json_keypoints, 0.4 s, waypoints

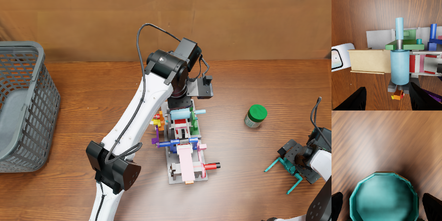R 255 -445 22, 22 -28 -93, -80 -59 -1, 96. L 406 -14 236, 25 -17 -95, -97 -9 -24, 48. Camera 20 36 866, 48 0 -88, -2 -100 -1
{"right": {"points": [229.0, -411.0, 134.5, 302.0, -410.2, 23.0, 208.6, -479.2, 21.8]}, "left": {"points": [375.6, 7.1, 350.7, 372.9, -16.8, 228.2, 439.0, -10.4, 244.7]}}

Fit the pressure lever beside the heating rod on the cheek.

{"right": {"points": [223.7, -407.5, 127.3, 295.0, -403.9, 14.5, 202.2, -475.4, 14.4]}, "left": {"points": [376.1, 6.9, 350.9, 373.1, -16.7, 228.4, 439.0, -10.4, 244.6]}}
